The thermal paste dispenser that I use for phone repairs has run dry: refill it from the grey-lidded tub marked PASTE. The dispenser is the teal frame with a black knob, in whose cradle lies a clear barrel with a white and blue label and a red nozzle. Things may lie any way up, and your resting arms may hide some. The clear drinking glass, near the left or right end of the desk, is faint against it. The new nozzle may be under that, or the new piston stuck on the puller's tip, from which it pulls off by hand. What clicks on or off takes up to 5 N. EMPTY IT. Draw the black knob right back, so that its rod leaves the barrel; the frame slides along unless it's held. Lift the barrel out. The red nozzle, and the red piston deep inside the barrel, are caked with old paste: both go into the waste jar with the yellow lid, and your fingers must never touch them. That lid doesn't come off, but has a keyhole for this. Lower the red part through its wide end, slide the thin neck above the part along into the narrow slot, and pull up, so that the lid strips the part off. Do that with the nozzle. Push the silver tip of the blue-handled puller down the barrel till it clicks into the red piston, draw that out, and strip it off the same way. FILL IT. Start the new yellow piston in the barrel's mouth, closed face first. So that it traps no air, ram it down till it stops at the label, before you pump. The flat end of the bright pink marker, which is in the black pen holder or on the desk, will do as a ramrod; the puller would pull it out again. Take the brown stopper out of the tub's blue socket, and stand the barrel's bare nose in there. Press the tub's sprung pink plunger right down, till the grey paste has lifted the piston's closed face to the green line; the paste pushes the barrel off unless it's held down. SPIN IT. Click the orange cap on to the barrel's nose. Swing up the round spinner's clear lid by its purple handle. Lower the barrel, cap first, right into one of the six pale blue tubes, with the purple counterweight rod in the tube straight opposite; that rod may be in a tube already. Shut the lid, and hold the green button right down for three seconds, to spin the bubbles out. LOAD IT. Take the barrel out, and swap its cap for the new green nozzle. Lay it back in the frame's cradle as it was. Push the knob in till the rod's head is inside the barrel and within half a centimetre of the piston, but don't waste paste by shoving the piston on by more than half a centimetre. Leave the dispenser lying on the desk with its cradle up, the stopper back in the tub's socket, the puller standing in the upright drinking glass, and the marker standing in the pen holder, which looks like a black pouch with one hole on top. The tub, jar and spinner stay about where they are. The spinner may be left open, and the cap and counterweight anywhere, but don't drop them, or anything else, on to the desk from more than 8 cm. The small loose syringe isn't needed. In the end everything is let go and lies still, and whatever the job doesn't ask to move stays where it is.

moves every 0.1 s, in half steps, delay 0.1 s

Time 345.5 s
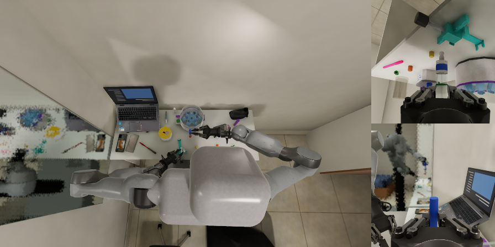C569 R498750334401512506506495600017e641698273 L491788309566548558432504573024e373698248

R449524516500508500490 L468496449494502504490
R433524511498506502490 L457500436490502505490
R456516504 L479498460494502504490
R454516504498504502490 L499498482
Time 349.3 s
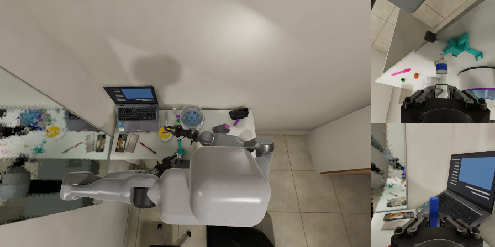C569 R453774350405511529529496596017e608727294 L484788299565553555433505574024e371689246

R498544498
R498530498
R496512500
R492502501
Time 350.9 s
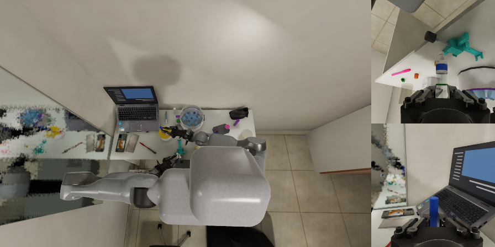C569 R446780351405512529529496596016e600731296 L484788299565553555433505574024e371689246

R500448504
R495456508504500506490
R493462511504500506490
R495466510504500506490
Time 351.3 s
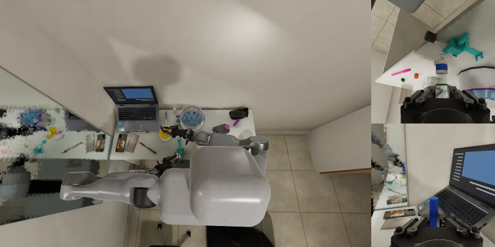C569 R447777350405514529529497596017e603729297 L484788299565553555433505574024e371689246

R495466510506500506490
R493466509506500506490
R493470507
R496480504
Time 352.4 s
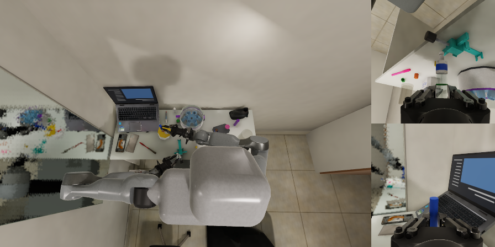C569 R446772351405511529529496596017e603729297 L484788299565553555433505574024e371689246

R514512497
R516516495
R517518493
R513520493
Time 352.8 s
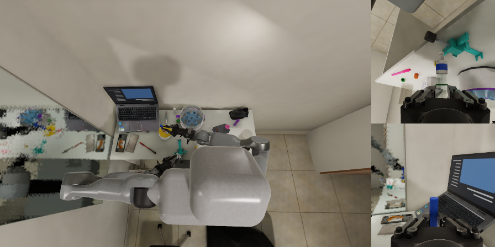C569 R448773351405510529529495596017e604729296 L484788299565553555433505574024e371689246

R509520493
R502520494
R498518498
R492518497
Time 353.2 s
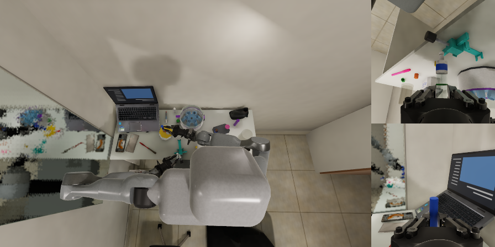C569 R449775351405511530529495596017e604729296 L484788299565553555433505574024e371689246

R488514495
R493510493
R494512496
R492514497
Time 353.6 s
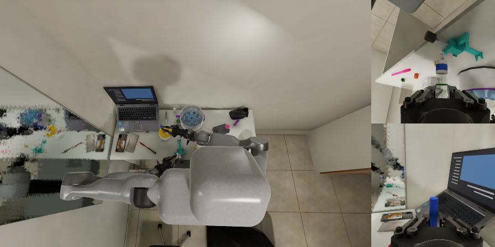C569 R447776351405511530529495596017e603730296 L484788299565553555433505574024e371689246

R494514496
R496516494
R496518494
R498516494
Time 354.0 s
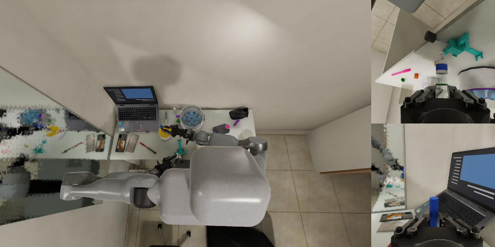C569 R446777352405510530529495596017e602731296 L484788299565553555433505574024e371689246

R501514492
R503514492
R502514494
R502514494
R502512494
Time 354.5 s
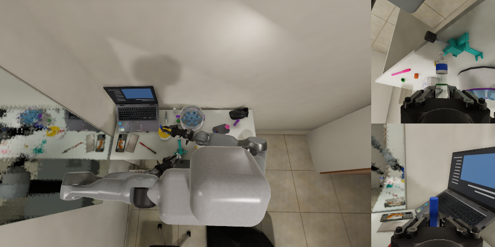C569 R446777351405510529529495596017e601731296 L484788299565553555433505574024e371689246

R500508496
R500506498
R502504500
hold
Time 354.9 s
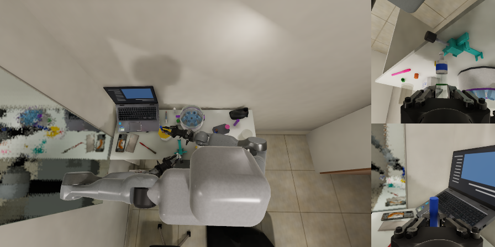C569 R446778351405511529529496596017e601731296 L484788299564553555433505574024e371689246

R500506502
R498510502500500498490
R498514502
R500518502
R502520502
R504524502
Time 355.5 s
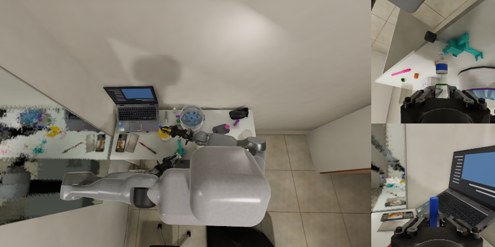C569 R445778351405510529529495596016e600731296 L484788299564553555433505574024e371689246

R508528503
R510532503498502494490
R510530503498502494490
R508524501
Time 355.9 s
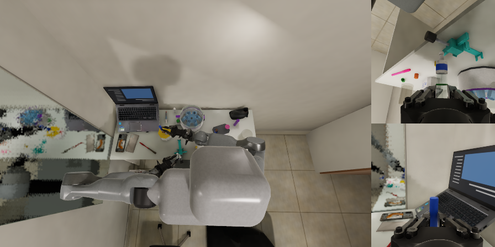C569 R445779352405509529529495596016e599732296 L484788299564553555433505574024e371689246

R506520496
R506520496
R506520496
R506520496
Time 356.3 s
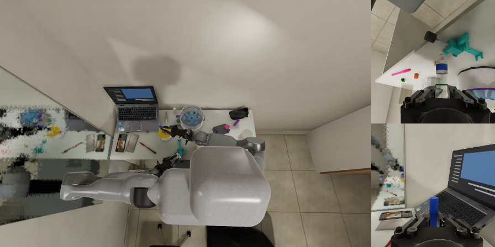C569 R445780352405510529529495596016e599732296 L484788299564553555433505574024e371689246

R504514498
R504510500
R504506500
R502504500
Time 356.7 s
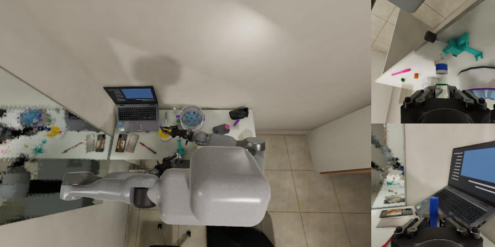C569 R446782352405511529529495596016e600732296 L484788299564553555433505574024e371689246

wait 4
R500482500
R500464500
R512434503500506500490
R524418502500514500490
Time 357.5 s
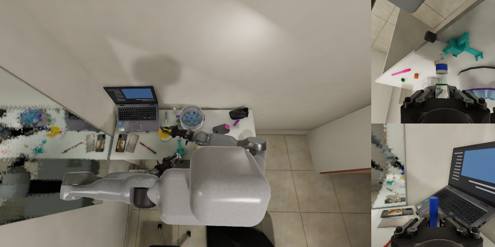C569 R446779351406513530530495595016e602731296 L484788298564553555433505574024e371689246

R544430500500520502490
R560448497498524502490
R563468495496524500490
R563474491498522500490
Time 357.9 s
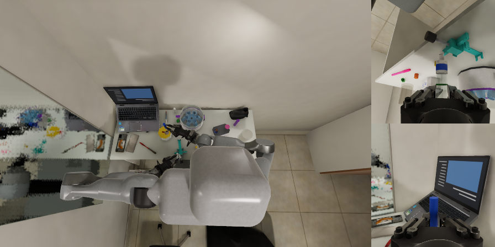C569 R455768353410513542542496591016e609728293 L484788298564553555433505574024e371689246

R567476493498522500490
R573480494496522498490
R546486496498514500490
R546488496500514500490e527498468
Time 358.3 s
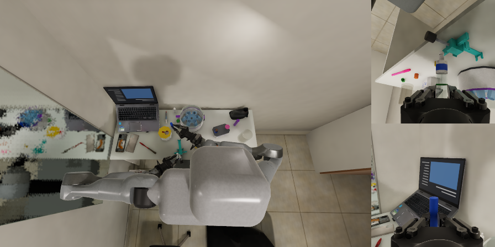C569 R470763352419515557557497582016e619726285 L484788298564553555433505574024e371689246

R562486497498520500490
R573486494496520500490
R546490496498512500490
R548492498500512500490
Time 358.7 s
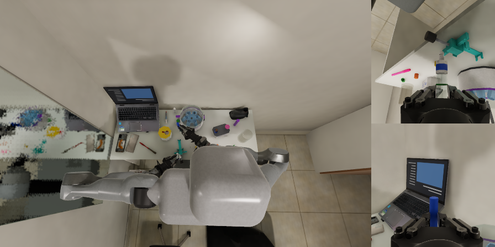C569 R482761351427516566567498575016e625724278 L484788298564553555433505574024e371689246

R562488497500518500490
R575490496498520498490
R546492496498512500490
R548492498498512500490
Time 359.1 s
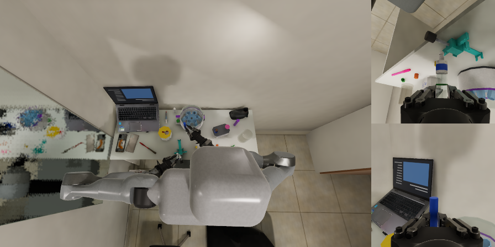C569 R494759351435517574575497567016e630721272 L484788298564553555433505574024e371689246

R562490497498516500490
R575490496498518500490
R548494498500512500490
R548496498500512498490
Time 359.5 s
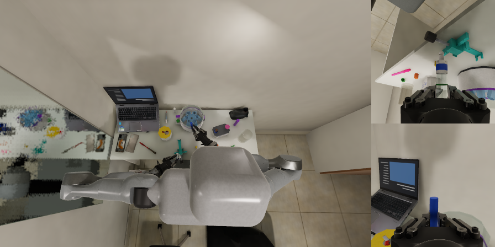C569 R506758350443518580581498558017e635717267 L484788298564553555433505574024e371689246

R562494497498514500490
R575494496498516500490
R550498498498512498490
R548498498498512498490
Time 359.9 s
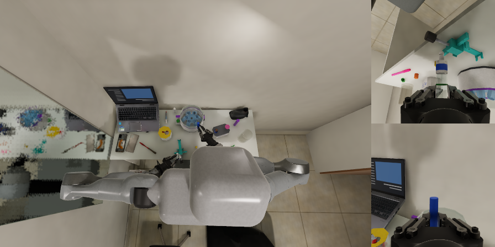C569 R519758350451519585586498550017e639712262 L484788298564553555433505574024e371689246

R562496497500514500490
R577498496500516500490
R550500496498510498490
R548500496498510498490
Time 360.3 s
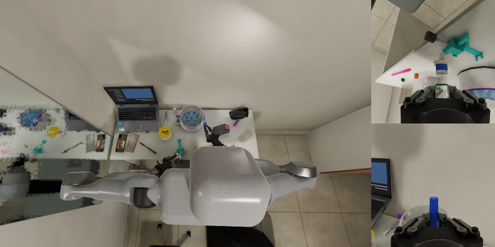C569 R531757349459520589591497542017e643707257 L484788298564553555433505574024e371689246

R562498497498514500490
R576500498498516500490
R550500498498510498490
R550502498498510498490
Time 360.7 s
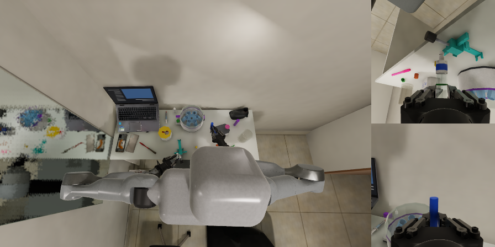C569 R543757348467521592594498534017e646701253 L484788298564553555433505574024e371689246

R562498497500514500490
R577502496500516498490
R548502496498508498490
R550502496498508498490
